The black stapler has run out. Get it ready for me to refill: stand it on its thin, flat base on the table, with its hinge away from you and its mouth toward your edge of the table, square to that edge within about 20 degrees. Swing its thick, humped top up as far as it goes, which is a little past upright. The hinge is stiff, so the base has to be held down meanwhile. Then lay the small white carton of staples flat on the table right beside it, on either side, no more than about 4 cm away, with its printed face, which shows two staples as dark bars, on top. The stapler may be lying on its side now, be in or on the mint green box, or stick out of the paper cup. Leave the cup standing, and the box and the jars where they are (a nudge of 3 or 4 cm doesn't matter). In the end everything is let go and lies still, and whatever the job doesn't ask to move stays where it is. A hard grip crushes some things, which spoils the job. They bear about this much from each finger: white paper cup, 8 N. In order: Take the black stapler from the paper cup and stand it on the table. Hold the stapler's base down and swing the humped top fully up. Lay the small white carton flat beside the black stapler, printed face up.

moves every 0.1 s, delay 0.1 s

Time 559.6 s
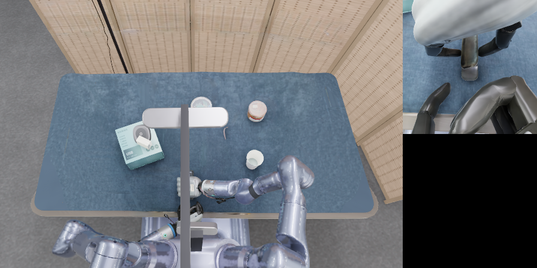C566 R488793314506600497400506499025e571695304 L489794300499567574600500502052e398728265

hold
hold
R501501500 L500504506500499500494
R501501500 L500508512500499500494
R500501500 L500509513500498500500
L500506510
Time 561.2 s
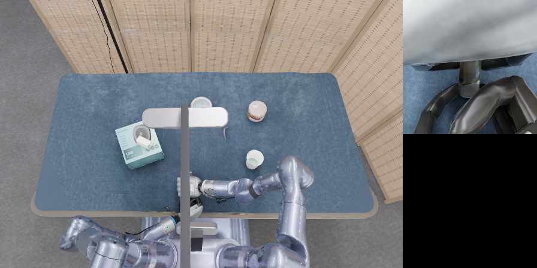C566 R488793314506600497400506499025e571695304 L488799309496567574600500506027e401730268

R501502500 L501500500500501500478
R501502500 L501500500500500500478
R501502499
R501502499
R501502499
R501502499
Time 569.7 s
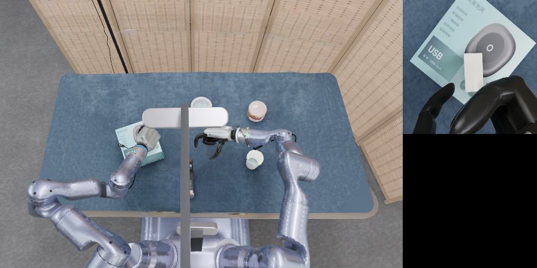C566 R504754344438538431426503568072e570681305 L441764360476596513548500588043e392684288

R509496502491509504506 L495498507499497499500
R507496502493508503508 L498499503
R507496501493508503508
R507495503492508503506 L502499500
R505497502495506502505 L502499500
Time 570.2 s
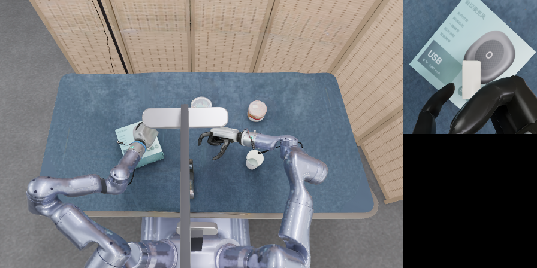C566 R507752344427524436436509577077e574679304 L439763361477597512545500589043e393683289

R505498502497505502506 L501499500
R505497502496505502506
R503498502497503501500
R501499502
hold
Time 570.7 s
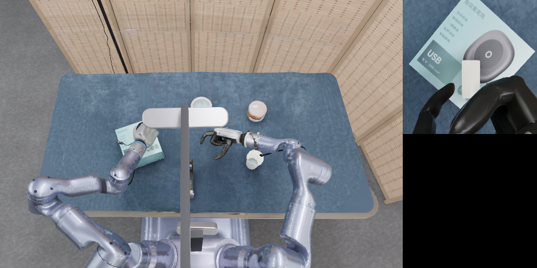C566 R508751345423519439440512579080e576679303 L440763361477596512546500589043e393683289

hold
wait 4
L498511501
L496522502
L495524500
L497519501
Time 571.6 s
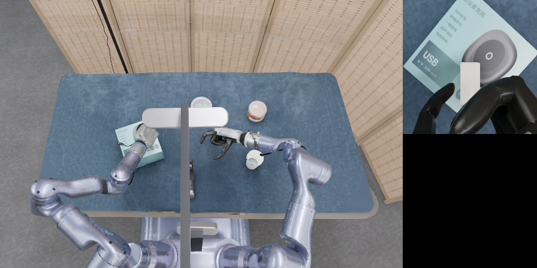C566 R508751345423519440441512580080e576679303 L439769362477596512546500589043e392687288

L498512501
L498508500
L499504500499500500460
L499502500499500500460
L499501500500500500480
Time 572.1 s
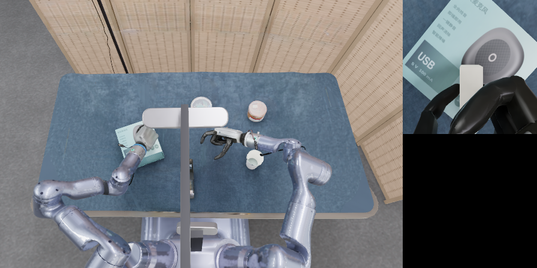C566 R508751345423519440441512580080e576679303 L438773362477597511546500589022e392691288

L499500501500500500483
L499500500500499500483
L499501500500499500483
L500488500
L502475500
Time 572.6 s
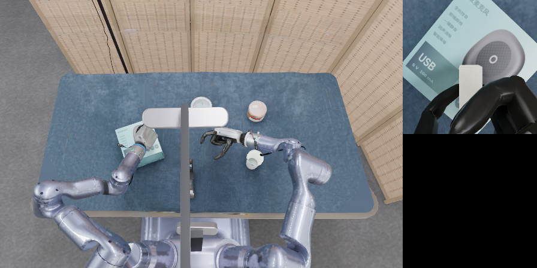C566 R508751345423519440441512580080e576679303 L438772362477597511545500589022e392690288

L501475502
L500483501
L499493499
L500497500
hold
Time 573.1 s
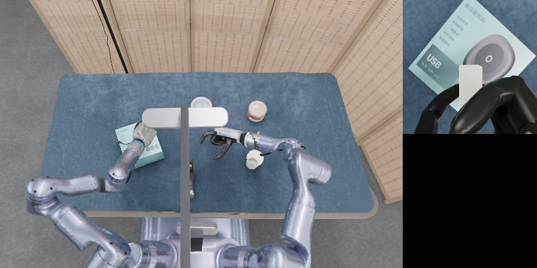C566 R508751345423519440441512580080e576679303 L438764362477597512545500589022e392683288

hold
R500500499 L514497494504503496490
R499500498500501500500 L528495488507505492490
R499500498 L531495487508506491490
R499500500500501501500 L528493489509505492490
R498499500 L530493487509505491490
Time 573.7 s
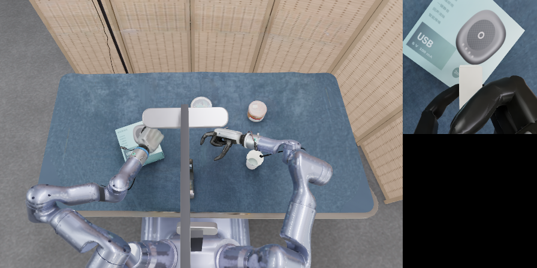C566 R508751344422519440441512580080e576678303 L449762357489597523551485584022e389692282

R498500499499501501500 L530494487508505491490
R498499499 L529495487508505491490
R498500499500501501500 L531494487509506491490
R498500499 L530494487508506492490
R498499499500502501500 L530494487508506492490
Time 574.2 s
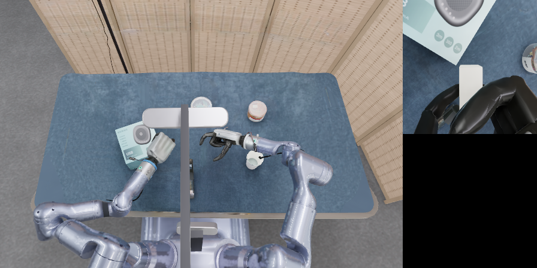C566 R507752344421518441442512581080e576679303 L465759350508593537556465575022e389709273

R498499499 L532494486509506491490
R499499499 L529495487509505491490
R499499500500501501500 L529495488509505492490
R499500499 L531494487509505492490
R499500500 L530494487508506492490
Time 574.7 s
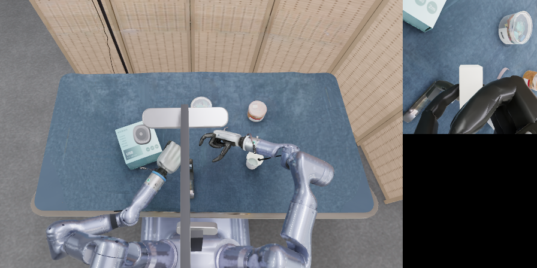C566 R507752343420517442443511582080e577678302 L481756343528583548555445563022e393723263

R498500499499501501500 L525495489508505493490
R498500499 L520496492507503495490
R498500499 L517496493506503496490
L513496495505502497490
R498500499 L511496496504502498490
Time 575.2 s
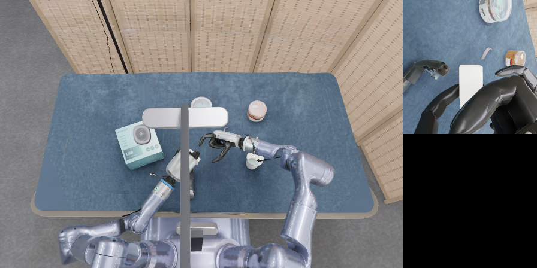C566 R506752342420516443444511582080e577679302 L491754338539575554553434554022e398729260

L509497497502502497490
L507498498502501498490
L507498497503501498490
L507498497502501498490
R499499499500501500500 L507498498502501499490
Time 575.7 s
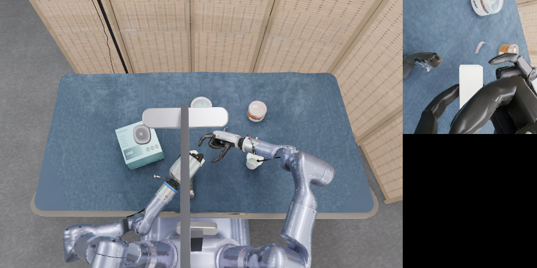C566 R506752342420516443444511582080e577679302 L495753337544571555551430550022e400731262

L507498498502501498490
L504498498
hold
hold
hold
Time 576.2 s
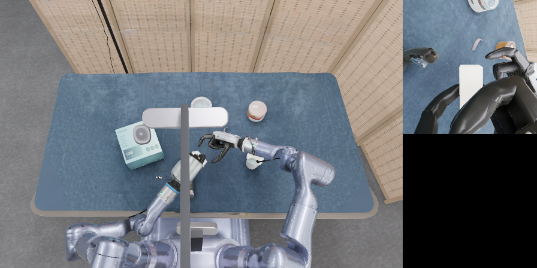C566 R506752342419516443444511582080e577679302 L497752336545570556550428549022e401731262

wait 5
R494502497499498501500
R489503495498496501500
R487503492498495501500
R490503493499496501500
R493503494499497501500
R493502495
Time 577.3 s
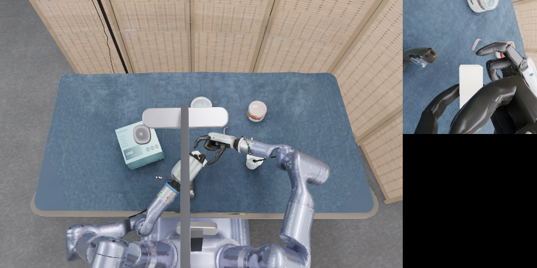C566 R501753340422513439440512579081e575681304 L497752336545570556550428549022e401731262

R493501495500498501500
R494502495
R495501495
R496500496
R497500498499499500460
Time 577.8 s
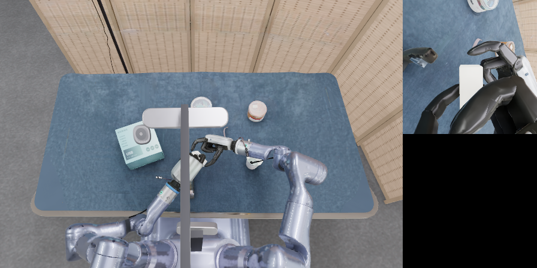C566 R499754338423512437439512578081e574681304 L497752336545570556550428549022e401731262

R499500500500500500460
R500501499500500499460
R500501500500500499460
R500501500500500500460
R500501500500500500460
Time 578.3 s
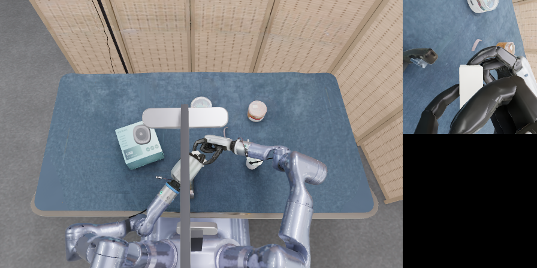C566 R499753338423512437438512578053e574681304 L497752336545570556550428549022e401731262

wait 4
L501500500500500500526
L501500500500500500526
L500500500500500500517
L498502501500500501505
L498502501
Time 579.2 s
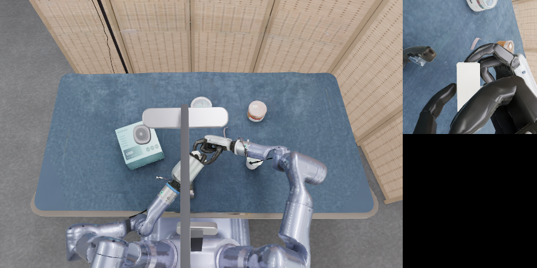C566 R499754338423512437439512578053e574681304 L497752336545569556550428548036e401731262

L499501501
hold
L489493493
L479484486
L483487489
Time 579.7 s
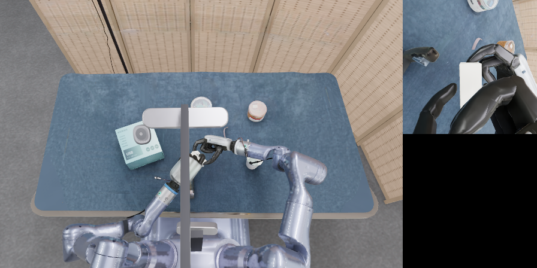C566 R499754338423512437439512578053e574680304 L493749333546570556551428548036e398728261

R502505495504502495490 L479495494
R504510491508505489490 L470497494
R503507494505505491490 L472497496
R503506496504505492490 L473499497
R504511494506505490490 L468502498
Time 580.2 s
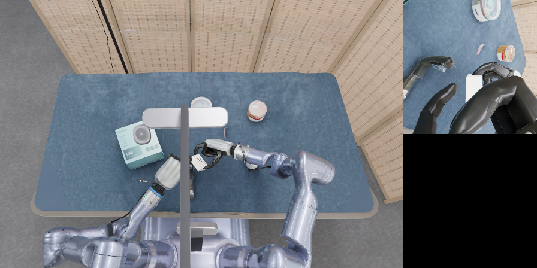C566 R500758335423530443444511582053e577675302 L481747331546569555550428548036e389718258

R503510492505506491490 L465503500
R504512494505507491490 L466503499
R504515493505507491490 L465503498
R504516492504507492490 L466503499
R504520491506507491490 L467502499
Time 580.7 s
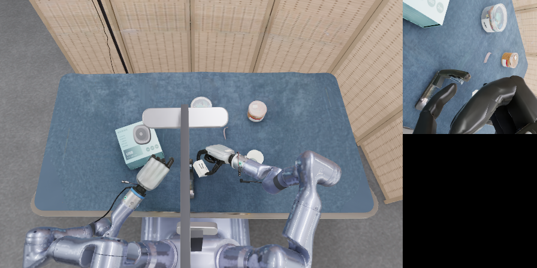C566 R502765330426551455453510588053e577672301 L464749331546570555550428548036e383707257

R504526489508507488490 L465503498
R502519491504506492490 L474502498
R503521492504506493490 L484501499
R505529492508506489490 L488501499
R503525488505505491490 L489501499
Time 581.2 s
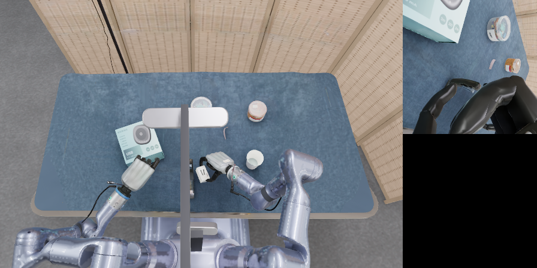C566 R504778326435570470463506593053e567680305 L452750331545569556551428548037e381701256

R502523491505505493490 L495500499
R503525494506505492490
R502525491504504493490
R501515496503503496490
R501513497502502498490
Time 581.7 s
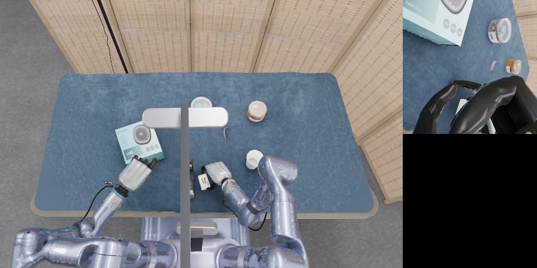C566 R505788322443580480470502595053e558695307 L451750331545569556551428548037e381701256

R500512498502501498490
R500512497501501498490
R501510497
R501509497501501499490
R501508498
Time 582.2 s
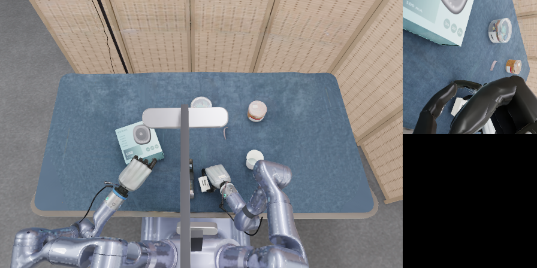C566 R506793322445582483472500596053e556701306 L451750331545570556551428548037e381701256

R500508498
R500508499
R499506498
R500503498
R500501498
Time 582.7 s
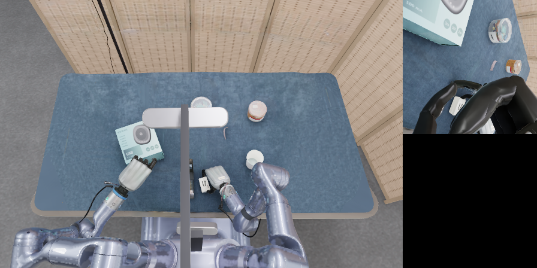C566 R506796322445582484472500596053e555704305 L451750331545570556551428548037e381700256

R500501498
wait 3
R499501499500500499531
R499501500500500499531
R499500500500500500524
R500499500500500500507
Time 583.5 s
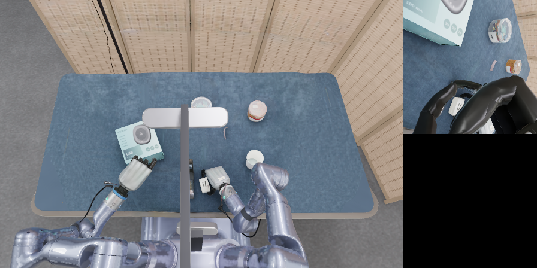C566 R506797321446582484472500596072e555704305 L451750331545570556551428548037e381700256

R500500500500500500505
R500500501500500500505
hold
R509486503
R517472506
R527470511
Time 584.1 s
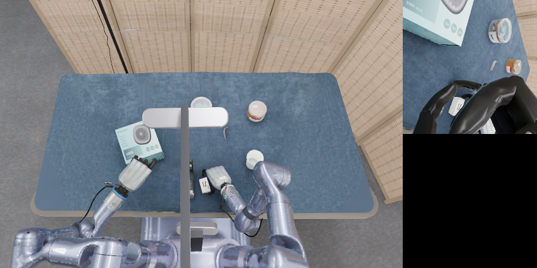C566 R509791322445582483472501596073e559700306 L451750331545570556551428548037e381700256

R532474512
R530484508
R522491505
R515495502
R512496502
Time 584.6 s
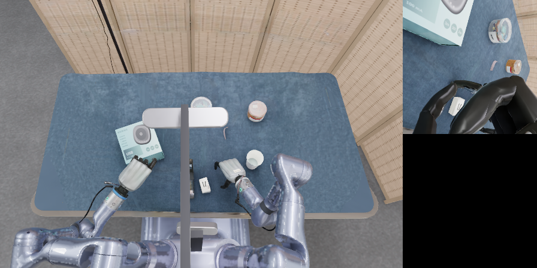C566 R521783326445582484472500596074e568688306 L451750331545570556551428548037e381700256

R510497501
R508498501
R507499501
R507499501
R508498501
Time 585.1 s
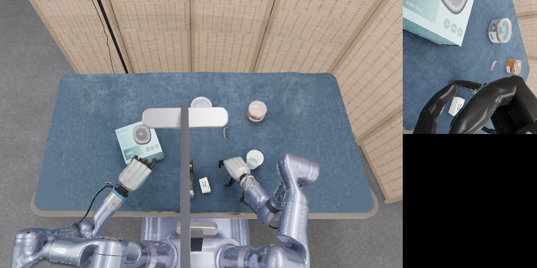C566 R525782327445582484472500596074e571685305 L451750331545570556551428548037e381700256

R508498501
R505499500
R502500500
hold
hold
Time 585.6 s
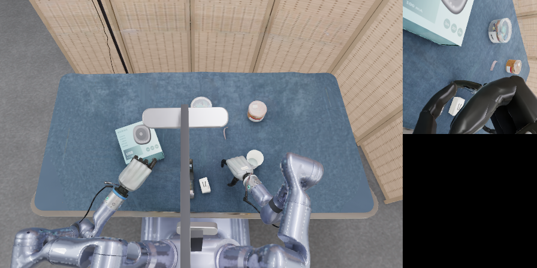C566 R527781327445582484472500596074e572683305 L451750331545570556551428548037e381700256

hold
hold
hold
hold
hold
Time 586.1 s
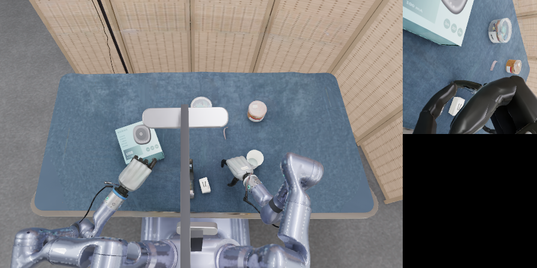C566 R527781327445582484472500596074e572683305 L451750331545570556551428548037e381700256

hold
hold
hold
hold
hold
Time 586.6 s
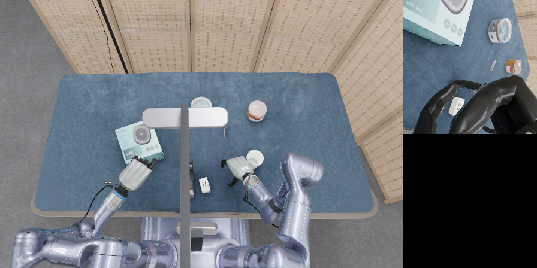C566 R527781327445582484472500596074e572683305 L451750331545570556551428548037e381700256

hold
hold
hold
hold
hold
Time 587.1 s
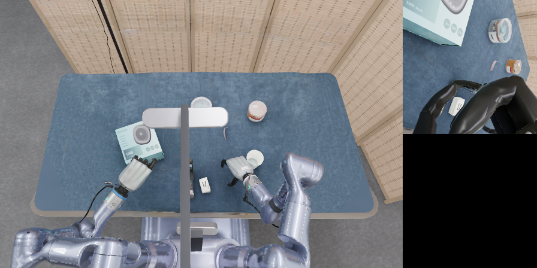C566 R527781327445582484472500596074e572683305 L451750331545570556551428548037e381700256

done
